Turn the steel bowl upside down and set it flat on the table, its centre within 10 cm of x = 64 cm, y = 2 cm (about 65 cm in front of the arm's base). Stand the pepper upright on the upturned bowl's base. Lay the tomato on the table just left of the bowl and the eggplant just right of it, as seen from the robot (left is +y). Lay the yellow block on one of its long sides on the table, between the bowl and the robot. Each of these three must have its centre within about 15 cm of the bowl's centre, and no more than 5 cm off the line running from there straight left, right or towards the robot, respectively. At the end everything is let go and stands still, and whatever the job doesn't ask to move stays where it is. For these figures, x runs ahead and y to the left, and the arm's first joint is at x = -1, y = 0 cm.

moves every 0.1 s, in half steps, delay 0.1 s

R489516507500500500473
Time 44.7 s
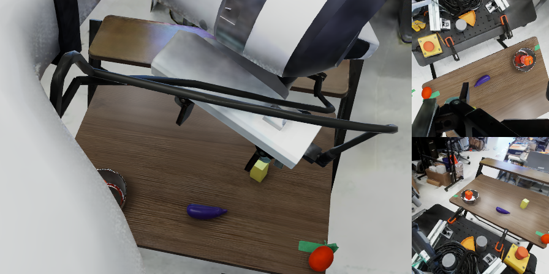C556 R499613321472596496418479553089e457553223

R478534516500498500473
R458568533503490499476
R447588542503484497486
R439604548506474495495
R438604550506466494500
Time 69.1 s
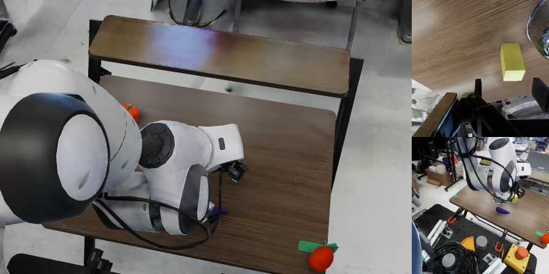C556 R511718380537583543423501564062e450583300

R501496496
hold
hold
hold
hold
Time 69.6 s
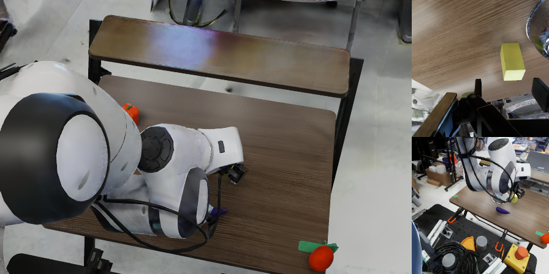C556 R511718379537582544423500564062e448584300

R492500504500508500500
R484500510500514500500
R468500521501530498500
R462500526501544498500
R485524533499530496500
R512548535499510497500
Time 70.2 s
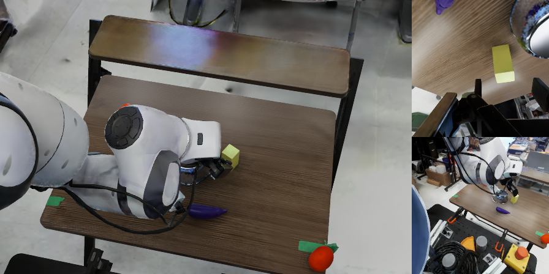C556 R504718383545582535439500580062e434589301

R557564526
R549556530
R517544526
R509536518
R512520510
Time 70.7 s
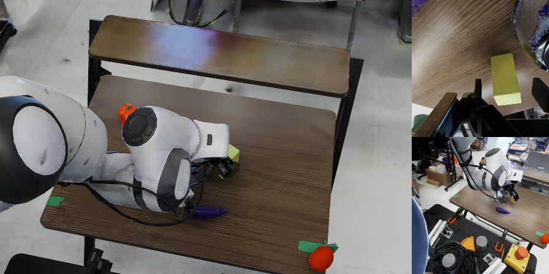C556 R512732389546582533442501581062e436601308

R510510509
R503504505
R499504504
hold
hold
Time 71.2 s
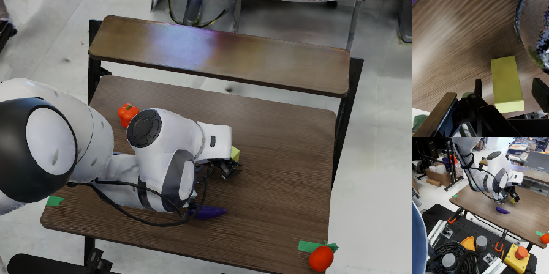C556 R513734390546582533442500581062e438604310

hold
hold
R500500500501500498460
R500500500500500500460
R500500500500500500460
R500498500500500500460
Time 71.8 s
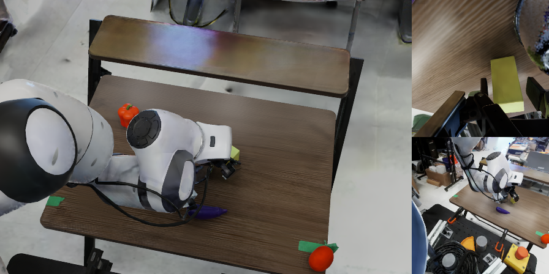C556 R513734390546582533442500581045e438604310

R500500500500500500460
R501500498500500500466
R501500498500500500467
R501480498500500500467
R501460498
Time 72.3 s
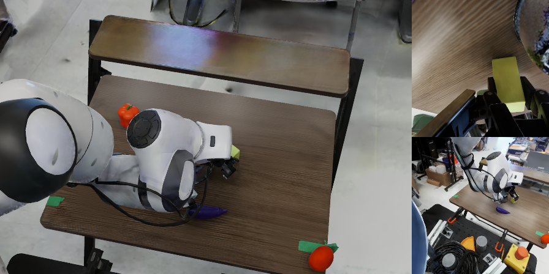C556 R513734390546582533442500581033e437603309

R488438492485486495490
R476436484470472490490
R471450480462466488490
R473468479460462487490
R477482480461460485490
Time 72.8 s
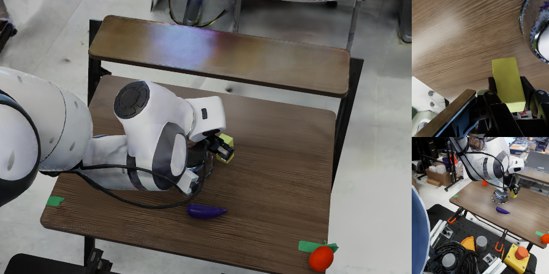C556 R508721388546585525426521564033e433593303

R474484481461460485490
R473486481460460487490
R472488483460462487490
R476488484460460487490
R474492483459460485490
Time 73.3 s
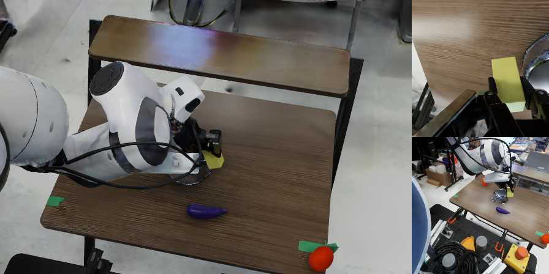C556 R502718383550586511414547519033e428589298

R474494483461460485490
R475496486461460485490
R475498486460460487490
R473500485460462487490
R473502485461462485490
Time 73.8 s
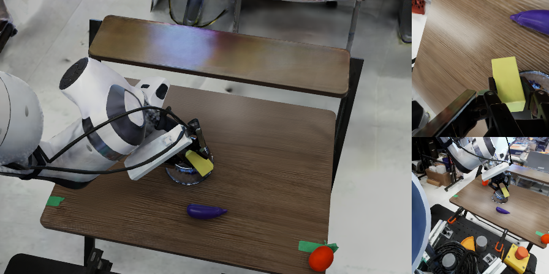C556 R494717378559581499423555467032e424588296

R474502483461460485490
R473506485461460485490
R473508485460460487490
R475510488461460485490
R475512488461460485490
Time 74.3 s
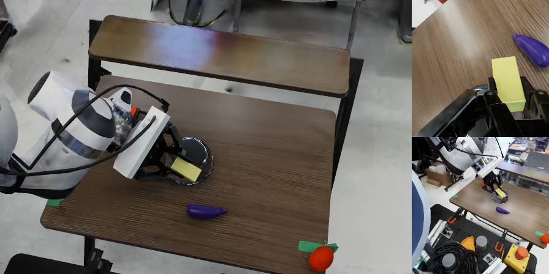C556 R487719373570572495451542423032e420590295

R473516485461460485490
R473520485460460487490
R476526488462462488490
R476530488464462487490
R482542492472470489490
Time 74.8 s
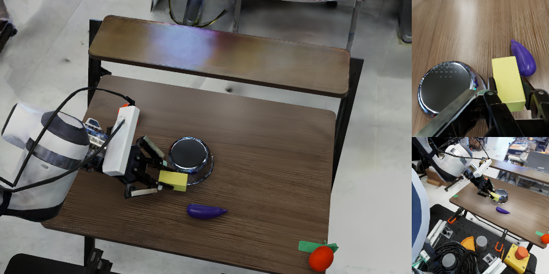C556 R480724369579561498488512401032e415594294

R485552493480478491490
R496552501489490496490
R498546506
R500528506
R499518502
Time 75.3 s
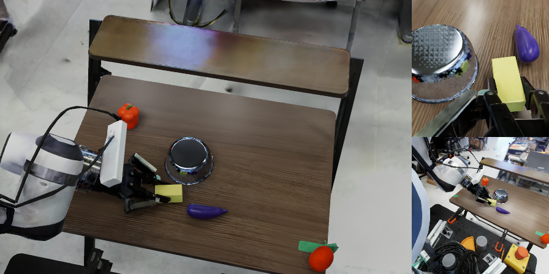C556 R478735368582557501502499400032e412603297

R498508499
R499504502
hold
hold
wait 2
R499502502502500501530
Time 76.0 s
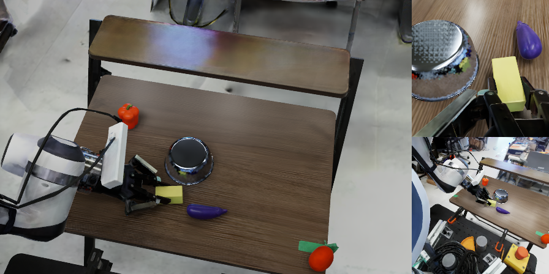C556 R478737368582557501502499400032e412604298

R500502500502500501530
R500500500500500500530
R500498500500500500523
R484486499500500500514
R465476499500500500505
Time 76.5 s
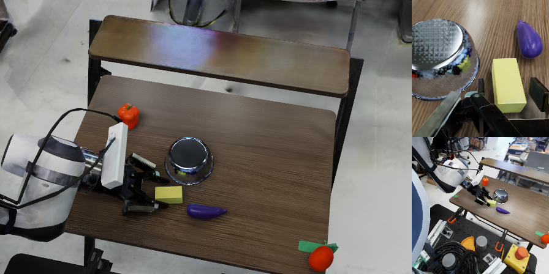C556 R478737368582557501502500400060e412603297

R454456492500500515500
R461448485499500529500
R507456479499500550500
R538472479498500558500
R556490476497500562500
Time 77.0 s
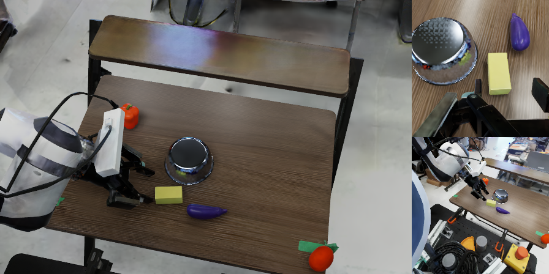C556 R472726366565576502502501400062e423586292

R549490478498500558500
R540488481498500554500
R537490482499500550500
R538490485499500544500
R536488484500498540500
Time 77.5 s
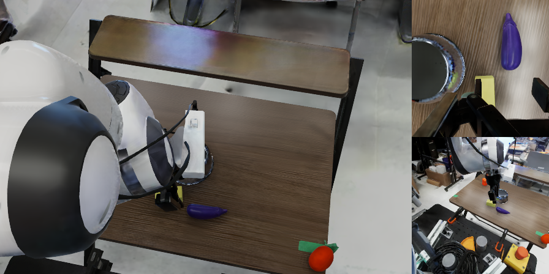C556 R486723361523597500501500400062e456572289

R533486483500498534500
R532484485500498527500
R523488488500498515500
R510490495500500506500
R499494497
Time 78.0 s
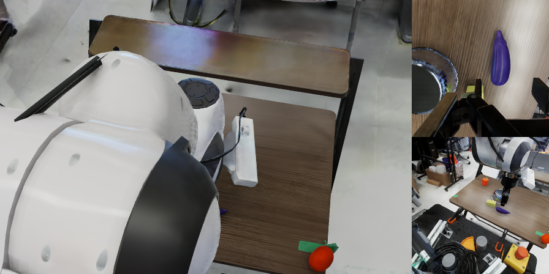C556 R496720358501600500502500400062e472569283

R497496497
hold
hold
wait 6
R500512500
R500524500499498502500
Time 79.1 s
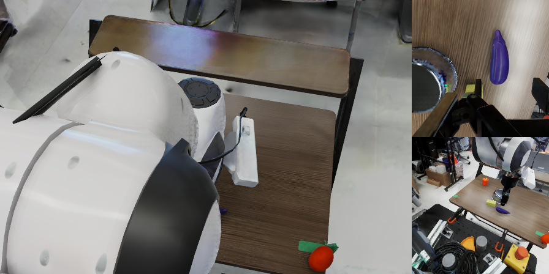C556 R496720357500600500501500400062e473569283

R501548503
R505562506500498500500
R502566507
R503562505
R503546505
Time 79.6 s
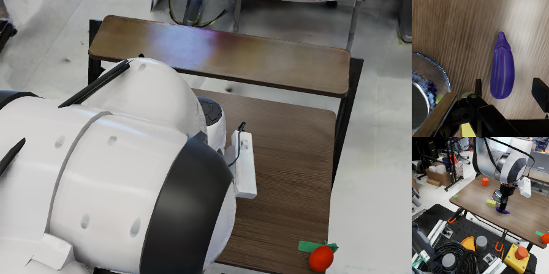C556 R496733357499600500503500400062e476576290

R503536503
R503520503
R503512503
R503506503
R501504503
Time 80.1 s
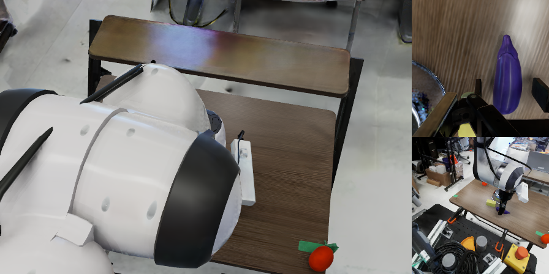C556 R496739357499600500503500400062e477581295

R501504503
hold
hold
hold
hold
hold
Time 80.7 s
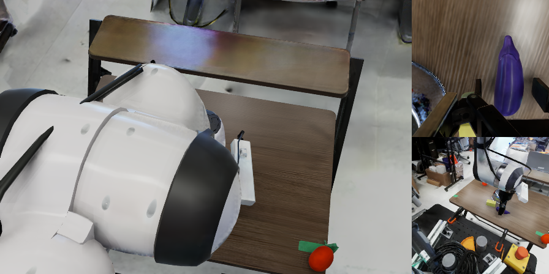C556 R496740358500600500503500400062e477581295

hold
R500500500500498500460
R500500500500498500460
R500500500500500500460
R500500500500500500460
R500500500500500500460
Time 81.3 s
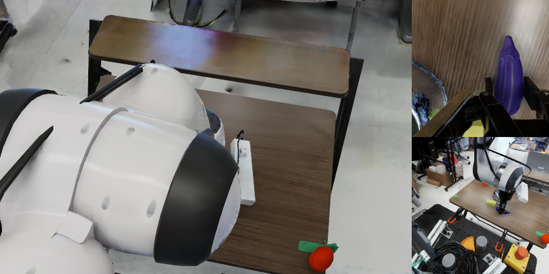C556 R496740358500600500503500400036e477581295

R500500500500500500469
R501500498500500500472
R501500498500500500472
R501484498500500500473
R500466500
R513442519500492500490
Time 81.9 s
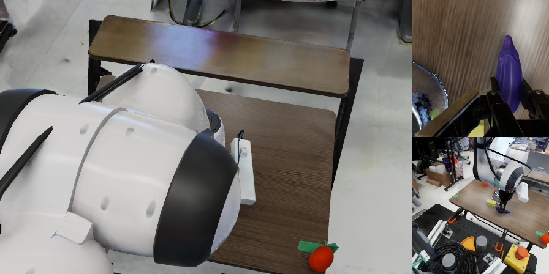C556 R496738358500600500503500400028e477581295

R527432540499484502490
R548452568497476501490
R558478581497470501490
R556506587500470500490
R553518584499470502490
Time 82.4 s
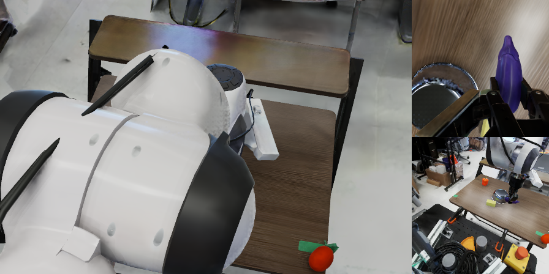C556 R506727372500600500523500403028e480580293

R539532556500480500490
R523546534497490501490
R505548512
R502538507
R503518503
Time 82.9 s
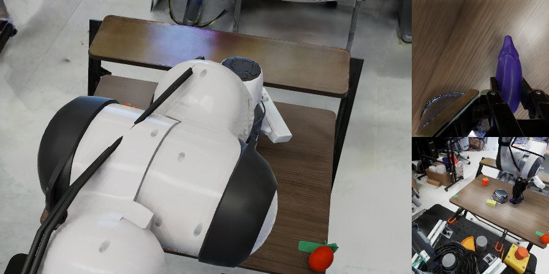C556 R513737383500600499536499407028e487593300

R502510501
R501502503
hold
hold
hold
hold
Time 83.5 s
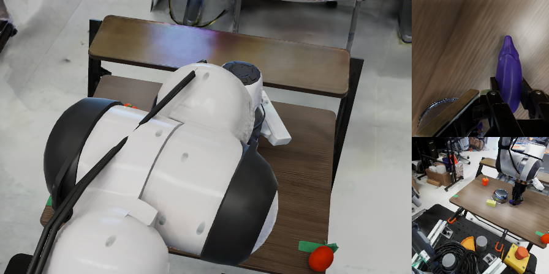C556 R513739383500600499536499407028e487594301

hold
R500498500500500500540
R500498500500500500540
R500498500500500500540
R500500500500500500532
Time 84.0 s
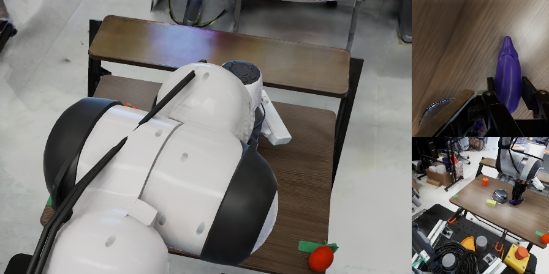C556 R513739383500600499536499407040e487594301

R501480498500500500524
R501462498500500500515
R511430485498496499507
R520416469497492497500
R548434435491484495500
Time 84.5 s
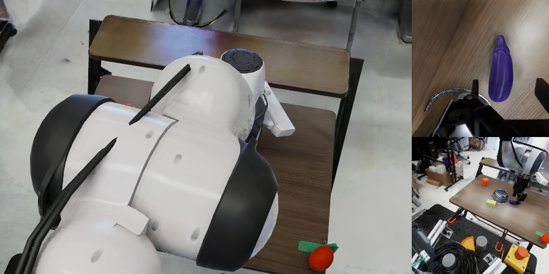C556 R515729382501600499538498407068e486588297

R563464413487476494500
R577490405486474491500
R577494409488476490500
R572490407488478492500
R574492406490478493500
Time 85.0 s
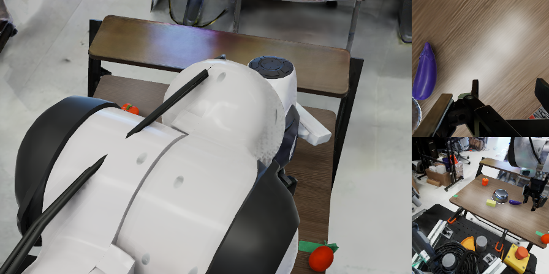C556 R533721359509599488555485418068e488578287

R576494407492480493500
R573494410494482494500
R560492425495488496500
R550490441496494499500
R527492467
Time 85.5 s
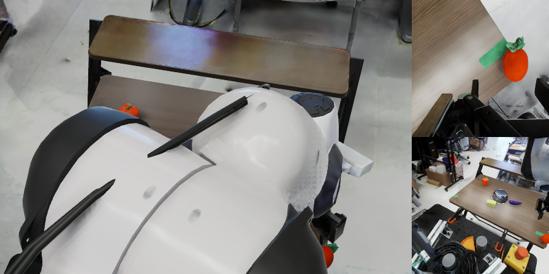C556 R551719337516597483566476428068e491574279

R517496480e515496480
R504498493e513498485
R503500497
hold
R495500503
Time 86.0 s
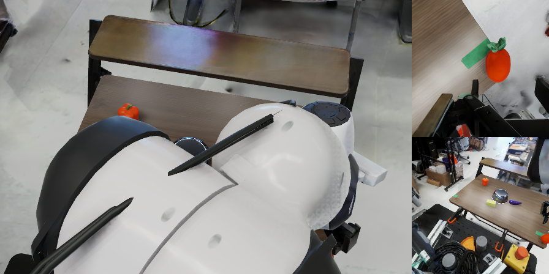C556 R555718333516597482566476429068e494573276

hold
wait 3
R503512499
R504522495
R509546492501504498500
R513560492501506498500
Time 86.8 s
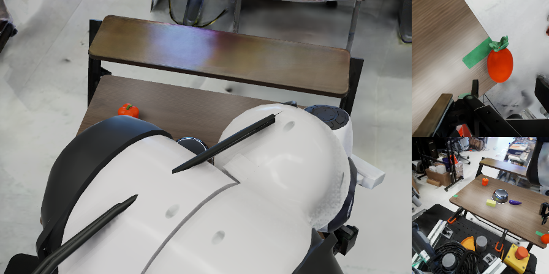C556 R554721332516597482566476429068e495574277

R513566492
R514560494e537540514
R512544495e530530505
R509534497
R504520499
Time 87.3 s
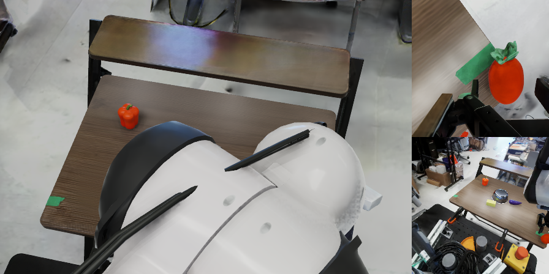C556 R557735329516597482564476427068e502582281

R501512503
R504504501
R504504501
R501504503
R501502503
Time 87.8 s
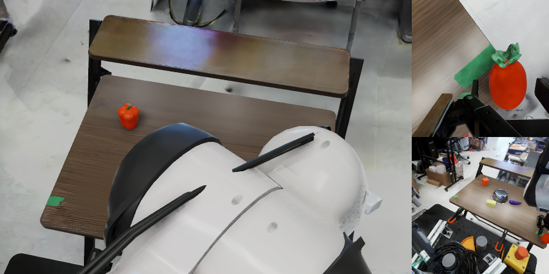C556 R557737329516597482564476427068e503584282

hold
hold
hold
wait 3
R500502500500500500460
R500502500500500500460
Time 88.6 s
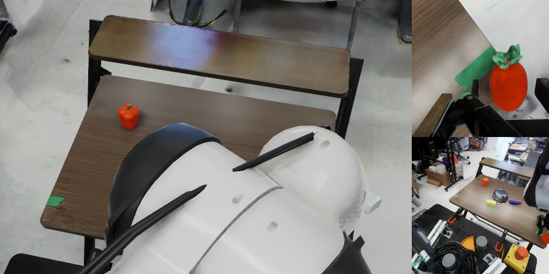C556 R557738329516597482564476427067e503584282

R500502500500500500460
R502500501500500500460
R500500500500500500460
R500500500500500500463
R500500500500500500465
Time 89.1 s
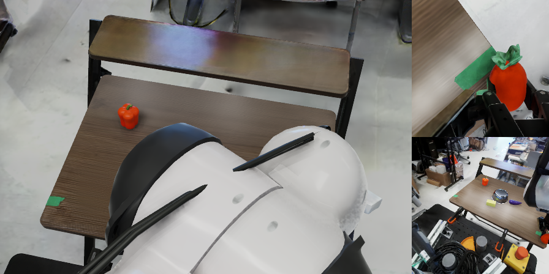C556 R558738329516597482564476427035e503584282

R500500500500500500465
R500478500500500500465
R500458500
R472428516
R441416534
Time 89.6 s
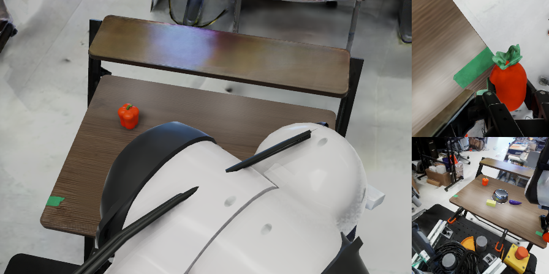C556 R558732330517597482564475427035e500581281

R409430555
R400446563
R397468568
R398470568
R400476571500498500490
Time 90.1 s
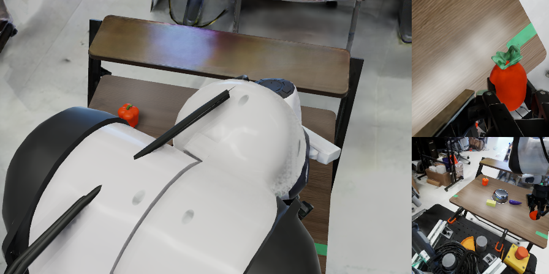C556 R534718346517597482564476427035e488572280

R397480572
R397490572
R397494572
R397500574
R397502574
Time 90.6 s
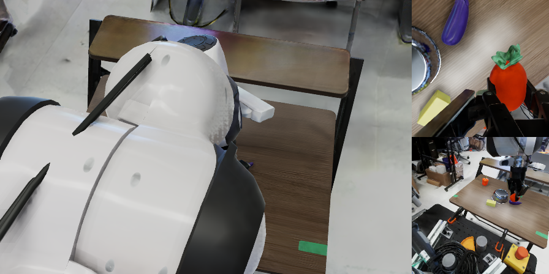C556 R506714365517597483565476428035e480574287

R398508575497498501490
R398514575
R400522575
R400526575
R407538569
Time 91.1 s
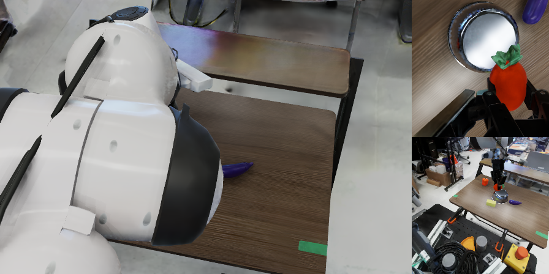C556 R479718385517597483566476429035e473584299

R412546566
R441556548
R464560533
R491552514
R500544506
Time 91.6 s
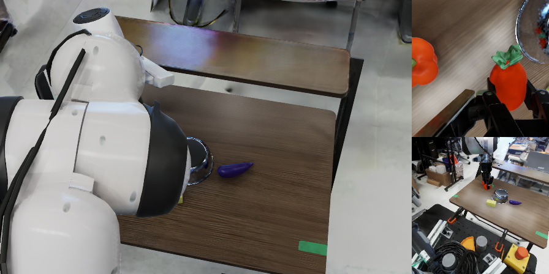C556 R462732396517597482566475429035e466600310

R501524503
R499514502
hold
hold
hold
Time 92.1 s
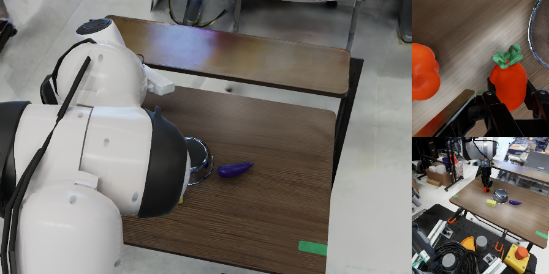C556 R462737397517597482566475429035e466604312

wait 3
R500498500500498500533
R500498500500498500533
R500498500500500500533
R500498500500500500526
R497480503500500500518
